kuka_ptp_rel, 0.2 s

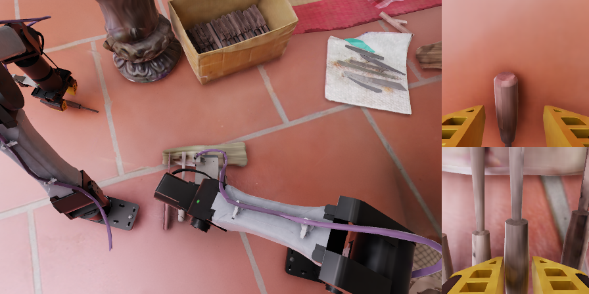R joints 80 106 65 -39 20 63, 113 38 40, 36 9 -93, 26 -96 1, 18. L joints 39 115 75 -50 -2 -50, 281 529 23, -1 3 -100, 100 -3 -1, 42. Camera -5 -6 709, 35 5 -94, 24 -97 3

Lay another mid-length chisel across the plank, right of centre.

R: PTP_REL {A1 0.02, A2 0.12, A3 0.20, A4 -0.10, A5 -0.06, A6 -0.04}
R: GRIP(0.0)
L: PTP_REL {A1 -0.14, A2 -0.13, A3 -0.34, A4 0.36, A5 -0.19, A6 0.07}
L: GRIP(42.1)
